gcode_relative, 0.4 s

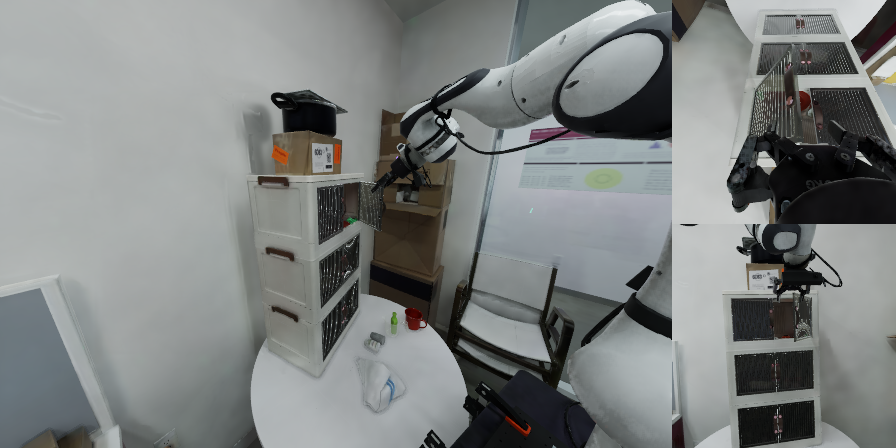R 694 -136 745, 64 37 -68, -50 87 0, 87. Camera 71 404 831, 84 -48 -26, -50 -87 -2

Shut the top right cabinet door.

G91 G1 X15.3 Y42.8 Z0.3 A0.3 B-0.2 C1.3 S86.6
